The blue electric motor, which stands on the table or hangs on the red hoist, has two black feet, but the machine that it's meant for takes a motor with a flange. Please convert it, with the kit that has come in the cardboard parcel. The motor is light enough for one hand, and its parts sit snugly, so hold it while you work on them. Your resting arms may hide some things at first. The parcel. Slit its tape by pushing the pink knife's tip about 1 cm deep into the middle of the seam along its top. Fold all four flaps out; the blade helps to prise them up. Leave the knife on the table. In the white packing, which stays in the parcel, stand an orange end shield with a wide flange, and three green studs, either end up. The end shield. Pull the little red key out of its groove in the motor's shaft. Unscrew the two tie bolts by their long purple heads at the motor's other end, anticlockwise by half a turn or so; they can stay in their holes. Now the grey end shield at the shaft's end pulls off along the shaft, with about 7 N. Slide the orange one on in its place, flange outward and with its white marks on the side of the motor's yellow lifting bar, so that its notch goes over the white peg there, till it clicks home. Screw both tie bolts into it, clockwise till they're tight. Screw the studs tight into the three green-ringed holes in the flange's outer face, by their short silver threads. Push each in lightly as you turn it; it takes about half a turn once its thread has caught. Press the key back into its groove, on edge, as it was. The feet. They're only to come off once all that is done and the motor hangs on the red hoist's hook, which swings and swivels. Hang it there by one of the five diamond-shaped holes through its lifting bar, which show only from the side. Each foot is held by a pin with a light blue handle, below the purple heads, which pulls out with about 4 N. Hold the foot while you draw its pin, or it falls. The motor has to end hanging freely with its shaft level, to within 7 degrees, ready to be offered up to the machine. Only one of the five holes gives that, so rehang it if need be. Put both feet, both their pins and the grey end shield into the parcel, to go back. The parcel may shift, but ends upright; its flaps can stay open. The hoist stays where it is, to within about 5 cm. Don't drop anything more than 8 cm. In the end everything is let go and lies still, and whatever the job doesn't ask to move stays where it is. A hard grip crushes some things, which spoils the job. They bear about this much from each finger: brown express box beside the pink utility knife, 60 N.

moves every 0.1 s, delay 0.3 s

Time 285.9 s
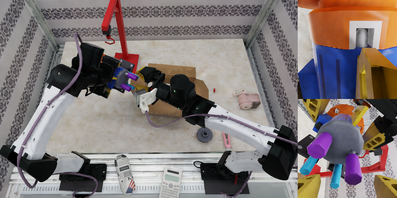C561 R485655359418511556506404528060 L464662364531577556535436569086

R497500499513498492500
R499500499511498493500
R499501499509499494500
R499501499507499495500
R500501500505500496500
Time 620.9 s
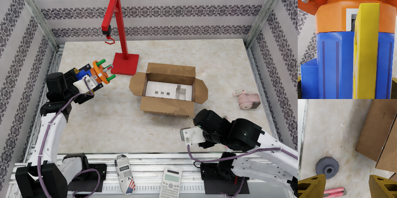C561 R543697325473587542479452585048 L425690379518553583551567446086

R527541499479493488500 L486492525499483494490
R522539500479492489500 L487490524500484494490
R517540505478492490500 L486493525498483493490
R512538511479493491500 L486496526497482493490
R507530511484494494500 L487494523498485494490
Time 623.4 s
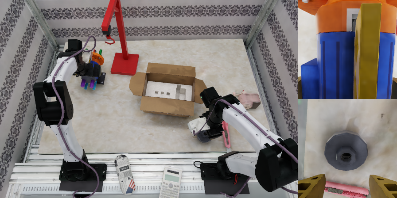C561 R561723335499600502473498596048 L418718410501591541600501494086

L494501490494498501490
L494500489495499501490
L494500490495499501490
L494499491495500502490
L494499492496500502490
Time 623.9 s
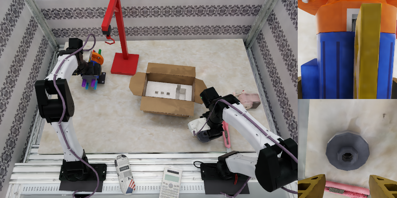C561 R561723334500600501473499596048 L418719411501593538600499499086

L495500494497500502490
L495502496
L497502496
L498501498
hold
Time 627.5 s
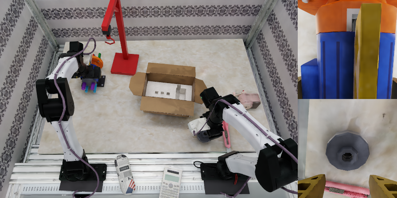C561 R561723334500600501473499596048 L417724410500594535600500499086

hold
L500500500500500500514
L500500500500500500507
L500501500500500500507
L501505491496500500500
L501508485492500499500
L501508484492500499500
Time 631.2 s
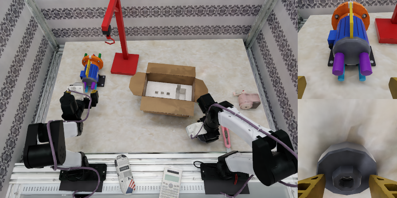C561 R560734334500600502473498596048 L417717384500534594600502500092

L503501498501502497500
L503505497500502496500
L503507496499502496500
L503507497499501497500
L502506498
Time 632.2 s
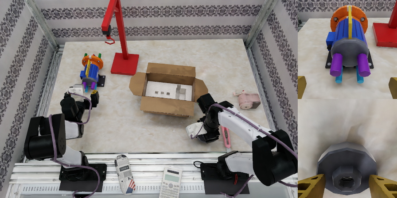C561 R560734334500600502473498596048 L418717384501528596600499499092

R501500499500500500460
R501500499500500500460
R501500500500500500470
R500500500500500500470
R501500500500500500470
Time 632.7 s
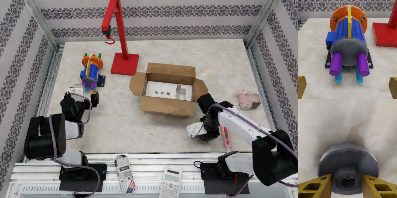C561 R561734334500600502473498596031 L418717384502528596600499499092

R501494500 L500502504
R501489499 L500503507501500500500
R503474496501499500490 L501505515503500500500
R504460493 L502502523506500500500
R503459497502498501490 L501495523508499500500
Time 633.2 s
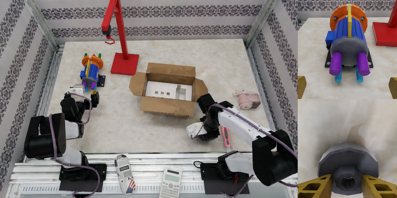C561 R561734334500600502473498596031 L418719384502529596600499499092

R504456496503497501490 L500486528512499501500
R507456492501496501490 L500482530514499501500
R507452490501495501490 L499486531512498501500
R506447495502495501490 L499487529511498501500
R504446498502495501490 L499487527510497501500
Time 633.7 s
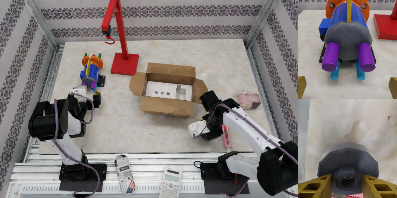C561 R561724332499600503472497596031 L418726388503530595600498498092

R503449499502495501490 L498489525509497501500
R500451505502494501490 L497490523507497501500
R497454510502494501490 L496491521506497501500
R494458515501494502490 L497491520505497501500
R490463521501494502490 L497493518504497501500
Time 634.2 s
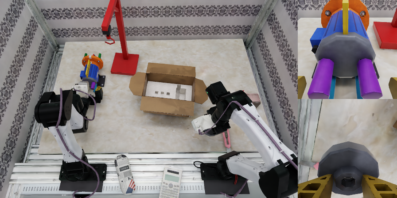C561 R562706333497600508467492594031 L419727396504524597600498496092

R486466524502494502490 L498495517503497501500
R484469526502494503490 L497496517503497500500
R479472529503494503490 L497496515503497500500
R476476530503493503490 L497496513502497500500
R473478530503493504490 L497495512502497501500
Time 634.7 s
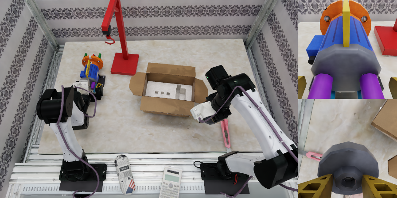C561 R558693341496599510462490592032 L419726400504521598600498496092

R471482531503493504490 L497494511502497501500
R469484532503494504490 L497495510502497501500
R467487531503494504490 L498497508501497500500
R465491531503494504490 L498497508501497500500
R463493530504494505490 L498497508501497501500
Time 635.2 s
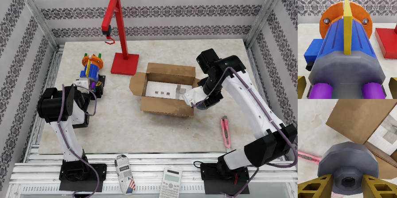C561 R550687355495599512457487589032 L419726402504520598600498496092

R462494531505495505490 L497497508501497501500
R460497531505495506490 L497499506501497500500
R457499532506496506490 L498501503
R456501532507496507490 L499503500
R453503530507497507490
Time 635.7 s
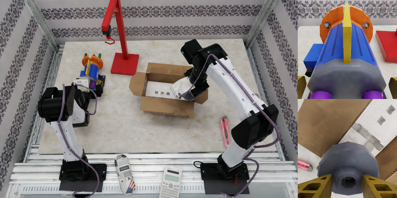C561 R538687365494599512450487586032 L419725404503518598600499497092

R452505528508497507490
R452506527508497507490
R455507524508498507490
R461505522508499507490
R466502520508500507490
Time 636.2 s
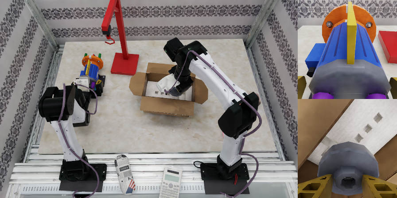C561 R524693372492599512445486582032 L418725404501519598600499499092

R470499518507500507490
R473497518507500506490
R477496517507500506490
R479495515507500506490
R480495514506500506490
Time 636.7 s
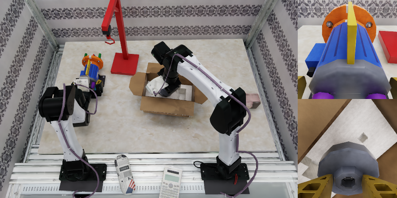C561 R514698375490599513443483580032 L418725404501519598600499499092

R481496514506500505490
R480498513505500505490
R480497513506500505490
R481495513506500505490
R484493514506500505490
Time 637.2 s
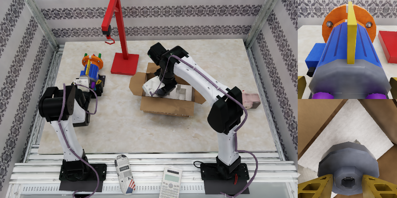C561 R511700376489598514442482580032 L418725404501519598600499499092

R486492513506500505490
R488492513506500505490
R488491513506500505490
R488491512505500505490
R490492511505500504490
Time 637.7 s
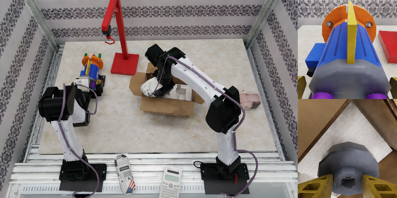C561 R508701376488598515442481579032 L418725404501519598600499499092

R493495508503500503490
R496499504
R498500501
hold
hold
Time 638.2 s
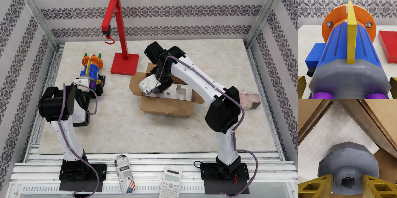C561 R506699379484597519443475578032 L418725404501519598600499499092

hold
R500504500498500498490 L500499500
R499509500496500497490 L500498500
R498516500494500495490 L500498500501500501460
R501520496491500493490 L500497501501500501460
R503520493491500492490 L499497501501500501460
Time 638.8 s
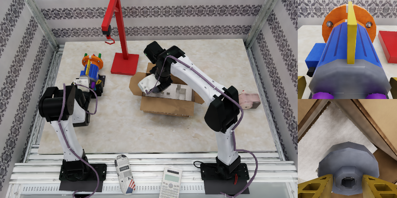C561 R505699380484597520443474578032 L418725404501519598600499499092

R506514491492501493490 L499497501501500501462
R508510489493501494490 L499497501501500501460
R508508490494500494490 L499497501501500501460
R508510491494500494490 L499497501
R507511491494500494490 L499497501
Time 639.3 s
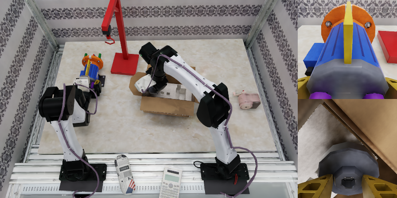C561 R502705383487598515442480579032 L419725404501519598600498499072

R508512491494500495490 L499497501
R509511491495500496490 L500497501
R509508491495500496490 L500497501
R509508491495500496490 L500497501
R509507491496500496490 L500497501
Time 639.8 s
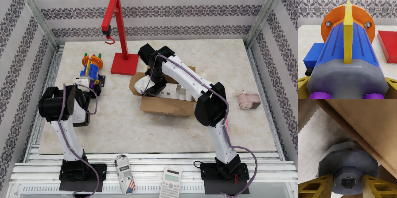C561 R501708383489599513442483579032 L419725404501519598600498499072

R509507492496500496490 L500497501
R509508492496500496490 L500497501
R509508491495500496490 L499497501
R509507492496500496490 L500497501
R508505493496500497490 L500497501
R507504494497500497490 L500497501
R505501496 L500498500
R504501498 L500498500
R503501498 L500498500
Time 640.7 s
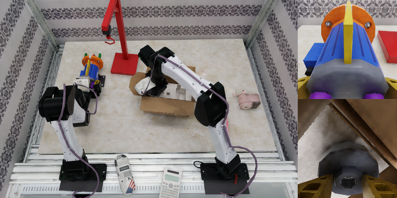C561 R503709381491599511441486580032 L419725404501519598600498499072

R503501498 L500498501
R503501498 L500498501
R502501498 L500498500
L500498500
R498500502 L500498500
R498500503 L500498500
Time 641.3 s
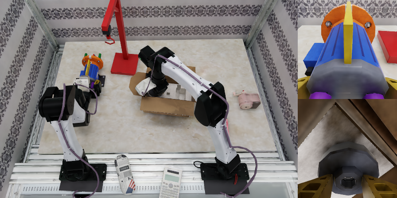C561 R504710380493599509441489580032 L419725404501519598600498499072

R498500503 L500498500
R497500503 L500498500
R497500503 L500498500
R498500503 L500498500
R498499503 L500498500
R498500503
R497500503
R498500502
R498500502
R499500502
R499500502
R499500502501500501514
R498500501501500501514
R498500501501500501512
hold
R502498498
R502498498
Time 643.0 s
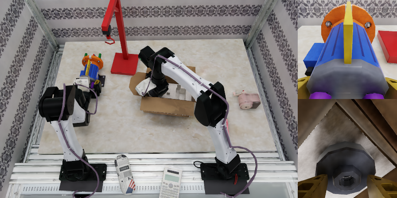C561 R503710380493599509441488580044 L419725404501519598600499499072

R502494498 L500494500
R502488498 L500490500
R501477499499501502500 L501477500
R501466499498501504500 L501465500
R501461498496503509500 L504448498503501499490
R503466494492504512500 L507433498507502499490
R505475492488505515500 L512423498511502499490
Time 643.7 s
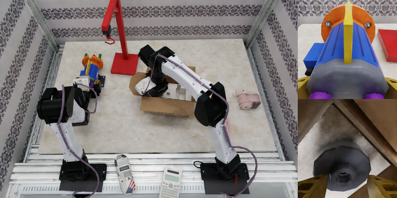C561 R503707381491599511441485580044 L419725404501523597600499499072

R504482492490504512500 L511428503516502499490
R500480492491504514500 L514425505518502499490
R497476492492503515500 L512426507519502499490
R496471493492505518500 L516419504519502499490
R498472494494504515500 L512420509522501499490
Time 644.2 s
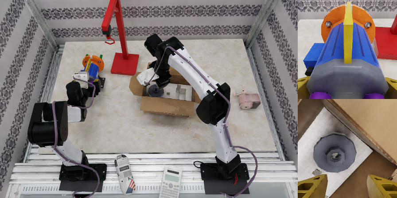C561 R503698383479597508447482583044 L421716399503534594600498497072

R498475494496503512500 L508423514524500499490
R497476493498502509500 L502428518525499498490
R496471494498503513500 L506420515524499498490
R497471495498503512500 L506419515525499498490
R498472495499503511500 L506416517527499498490
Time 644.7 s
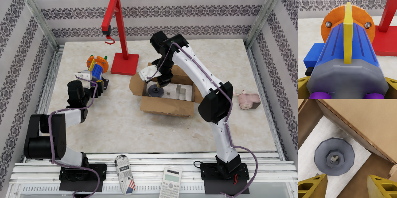C561 R503697383469595502451482586044 L426713395507538592600498493072

R499474495500502509500 L503416522529499498490
R498475495501502508500 L500420523528498497490
R498475495501502507500 L499421523528498497490
R499477495501502507500 L500420523528498497490
R499480496501501506500 L500422522528498498490
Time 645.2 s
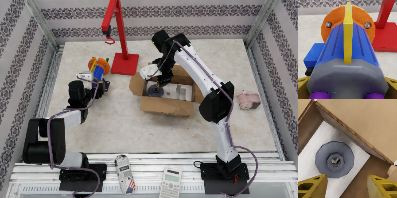C561 R503696383465594500453483587044 L428712393508541591600499492072

R500486498500501504500 L500430519526498498490
R499492500498501505500 L506438511522500498490
R498493503496503509500 L514444502517501498490
R498491505495504513500 L522446494513502498490
R498490506495504514500 L524450492511503498490
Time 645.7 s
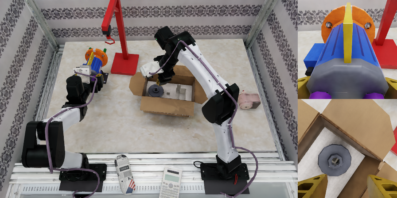C561 R502689382459591502456478587044 L428700397506531595600499494072

R495489507496504516508 L524451492509502499490
R492489508496504519508 L521455492506501499490
R491492507496503516500 L514467494504499499490
R491491510496504518508 L509474496503499499490
R490490512496504521508 L505479498503498499490
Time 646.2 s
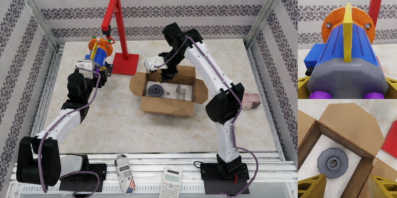C561 R504686383448585499464479591047 L436685395511520597599499489072

R490490513495505524513 L501486501502498500490
R490488516496506526509 L499488502503498499490
R489486518497506527514 L498488503505498499490
R488485518497506527509 L498486504506498499490
R487483519497505527512 L499483504507499499490
